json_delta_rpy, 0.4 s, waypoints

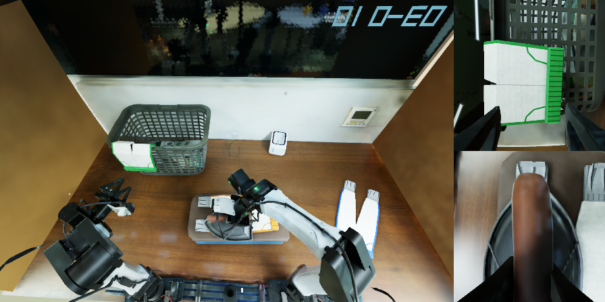R 210 -13 148, -1 44 -90, 100 1 -1, 29. L 323 401 200, 92 -40 -3, -4 -1 -100, 58. Camera -63 -19 862, 65 2 -76, 1 -100 -2

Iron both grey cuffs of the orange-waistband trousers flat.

{"right": {"position": {"x": 0.6, "y": 39.3, "z": -9.7}, "rotation": {"roll": -2.4, "pitch": 1.2, "yaw": -0.6}, "grip": 0.00}, "left": {"position": {"x": -0.9, "y": -0.5, "z": -0.5}, "rotation": {"roll": -0.3, "pitch": 0.6, "yaw": -0.4}}}
